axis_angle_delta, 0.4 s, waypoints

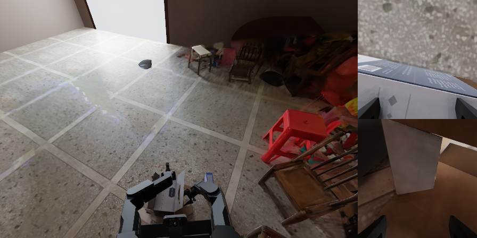R 358 -51 102, -43 82 -38, 89 46 0, 59. L 538 56 172, 37 3 -93, 7 -100 -1, 69. Camera -48 -16 1464, 70 -3 -71, -5 -100 -1

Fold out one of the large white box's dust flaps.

right position: -1.0 1.1 -0.5; rotation: 0.08 0.59 0.80 1.5; gripper: 5.9
left position: -0.9 0.2 -0.8; rotation: 0.11 0.89 -0.44 1.7; gripper: 7.0
